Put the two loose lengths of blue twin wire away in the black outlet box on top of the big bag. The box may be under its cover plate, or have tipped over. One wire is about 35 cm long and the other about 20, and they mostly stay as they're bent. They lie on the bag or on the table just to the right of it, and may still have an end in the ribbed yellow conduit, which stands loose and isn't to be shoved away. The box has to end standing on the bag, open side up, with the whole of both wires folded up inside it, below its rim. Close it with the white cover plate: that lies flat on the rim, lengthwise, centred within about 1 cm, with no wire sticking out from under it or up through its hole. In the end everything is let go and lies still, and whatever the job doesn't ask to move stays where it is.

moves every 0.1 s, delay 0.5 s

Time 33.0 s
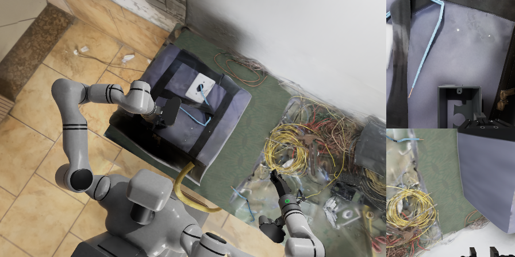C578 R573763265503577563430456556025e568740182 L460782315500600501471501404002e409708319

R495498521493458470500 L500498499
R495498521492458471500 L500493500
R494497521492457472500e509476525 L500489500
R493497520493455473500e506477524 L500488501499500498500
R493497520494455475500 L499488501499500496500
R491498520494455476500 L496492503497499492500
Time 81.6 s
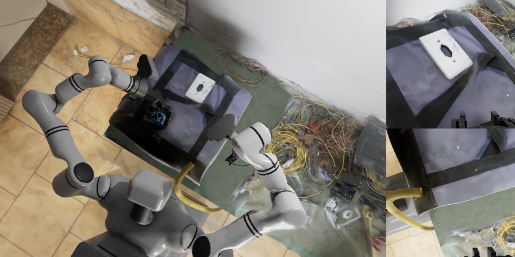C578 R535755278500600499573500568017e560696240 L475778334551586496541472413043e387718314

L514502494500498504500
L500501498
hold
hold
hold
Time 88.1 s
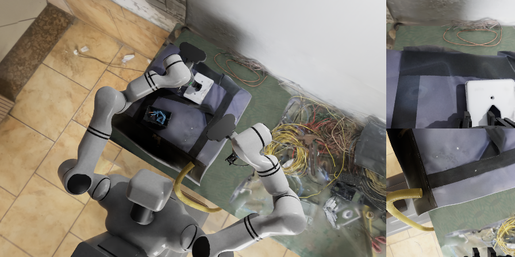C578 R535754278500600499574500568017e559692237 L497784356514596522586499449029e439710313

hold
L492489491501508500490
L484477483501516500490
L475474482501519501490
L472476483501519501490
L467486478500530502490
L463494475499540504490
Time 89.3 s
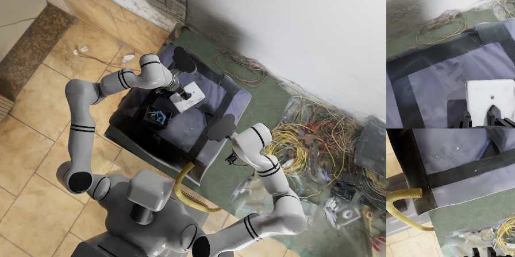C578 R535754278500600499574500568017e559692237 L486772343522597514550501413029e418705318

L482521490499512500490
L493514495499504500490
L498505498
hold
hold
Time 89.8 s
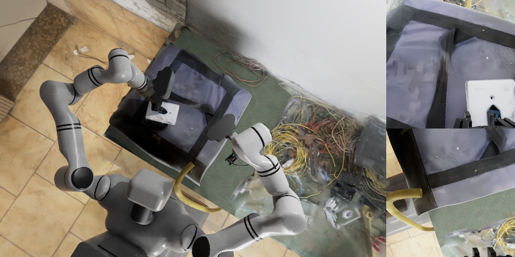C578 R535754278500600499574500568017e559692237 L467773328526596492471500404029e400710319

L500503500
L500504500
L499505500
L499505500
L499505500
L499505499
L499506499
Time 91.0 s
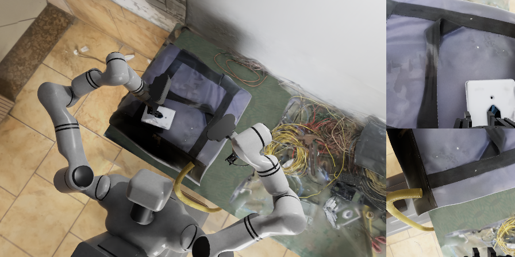C578 R535754278500600499574500568017e559692237 L466778327526596491468500405029e396714319

hold
L499501500500500500514
L499501500500500500512
L500501500500500500509
hold
hold
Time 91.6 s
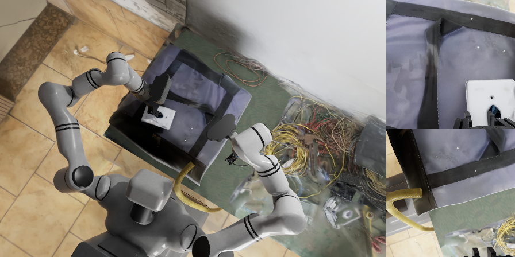C578 R535754278500600499574500568017e559692237 L466778327526596491468500405029e397714319

hold
L500499500
L500498500
L500491500
L500484500
L493478503500500498500
L485476505
L475480508499498497500
L470483509499498496500
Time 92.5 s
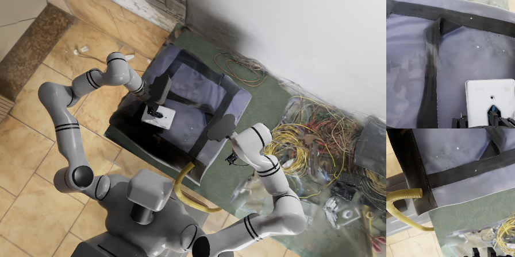C578 R535754278500600499574500568017e559692237 L466778327526596490468499405040e396713318

L466486510499497497500
L467485510499497497500
L467485510498498497500
L469487508498498497500
L480491505499497498500
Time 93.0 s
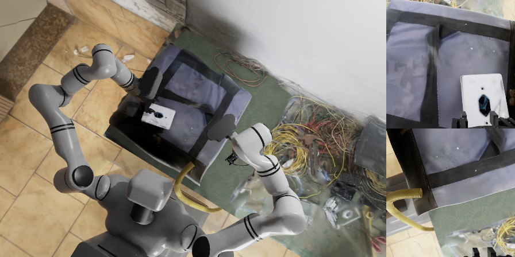C578 R535754278500600499574500568017e559692237 L459768328530595490467500406040e391709316

L484493504499498498500
L485492504
L484493504499498499500
L488493503
L490495503500499499500
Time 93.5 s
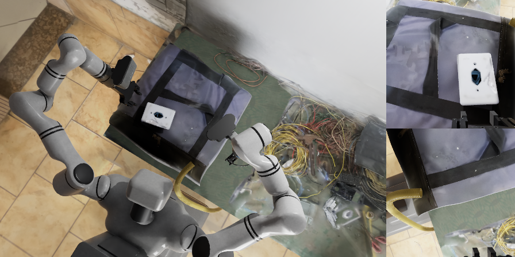C578 R535754278500600499574500568017e559692237 L444761332536593488469500405040e380707311

L493495502
L493497501499500499500
L494497501
L495497501e495493495
L495496501500499499500e495491494
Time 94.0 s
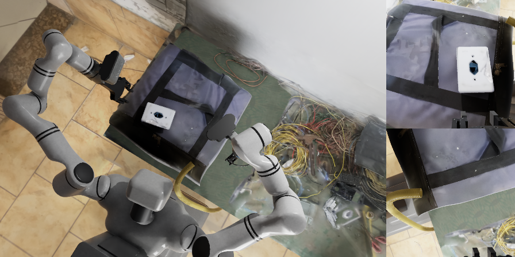C578 R535754278500600499574500568017e559692237 L438758334538592488470500405040e377706309

L495495503
L496497502
L499499501
L499499500
hold
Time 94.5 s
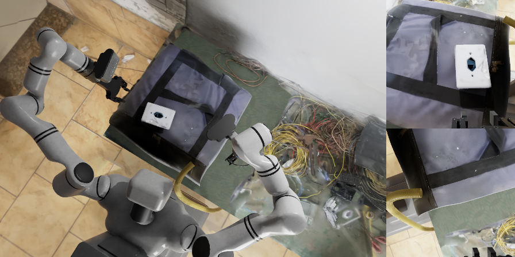C578 R535754278500600499574500568017e559692237 L435756334540591487470500405040e376704307

hold
hold
hold
hold
hold
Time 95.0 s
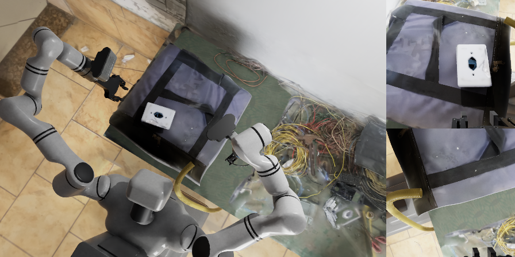C578 R535754278500600499574500568017e559692237 L434756335540591488471500404040e375703306

hold
hold
hold
hold
hold
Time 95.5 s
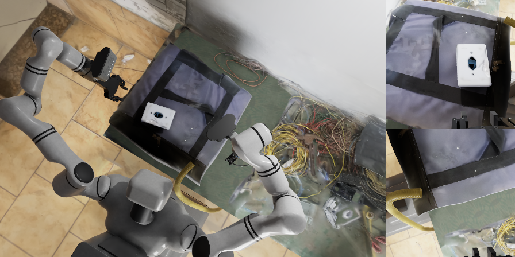C578 R535754278500600499574500568017e559692237 L433756335540591488471500404040e375703306

hold
hold
hold
hold
hold
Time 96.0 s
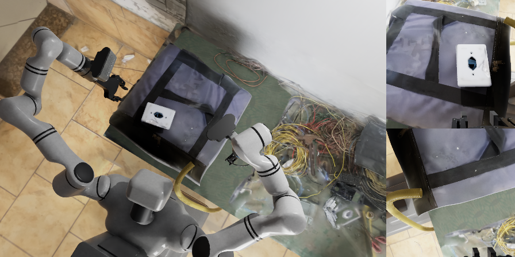C578 R535754278500600499574500568017e559692237 L433756335540591488471500404040e375703306

done
